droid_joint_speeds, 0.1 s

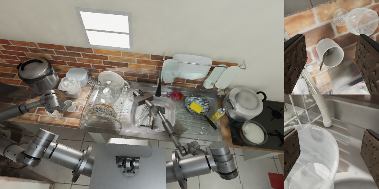R joints 128 -114 -89 -49 37 17 -30, 638 24 85, 74 53 -43, 53 -84 -12, 56. L joints 75 32 -71 -132 -62 100 140, 322 546 316, 13 32 -94, 32 88 34, 43. Camera -124 -40 1328, 51 1 -86, 6 -100 3

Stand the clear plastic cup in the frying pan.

[0.01, 0.01, -0.03, 0.02, -0.02, -0.02, 0.06, 0.28, 0.00, 0.00, 0.00, 0.00, 0.00, 0.00, 0.00, 0.44]
